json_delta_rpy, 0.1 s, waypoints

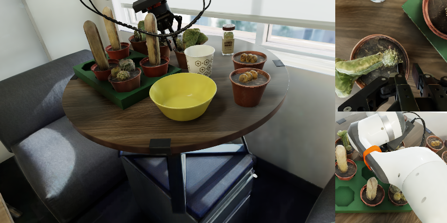R 780 1 77, 6 -36 -93, -69 66 -30, 19. Camera 229 -578 379, 52 62 -59, 71 -70 -11

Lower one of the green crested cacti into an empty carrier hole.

{"arm": {"position": {"x": -2.3, "y": -1.0, "z": 0.8}, "rotation": {"roll": -0.1, "pitch": -0.4, "yaw": -1.2}, "grip": 0.00}}
